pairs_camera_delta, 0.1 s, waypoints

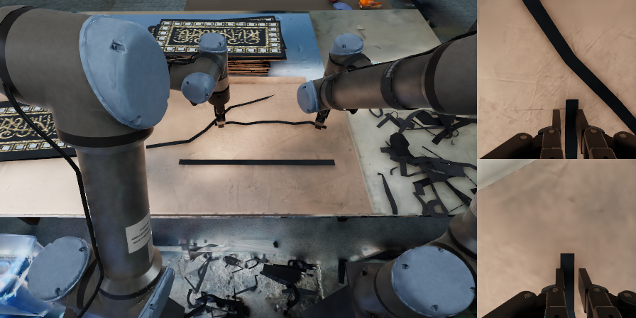R 286 -123 960, 1 57 82, -44 74 -50, 16. L -64 -130 971, 1 57 82, -15 -81 57, 16. Camera 762, -1 -57 -82

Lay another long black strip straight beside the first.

R: position x=-13 y=+21 z=-14 rotation rx=-0.1 ry=-4.8 rz=-7.0 grip=-16 | L: position x=-21 y=+18 z=-17 rotation rx=+0.1 ry=+0.2 rz=+0.3 grip=-16
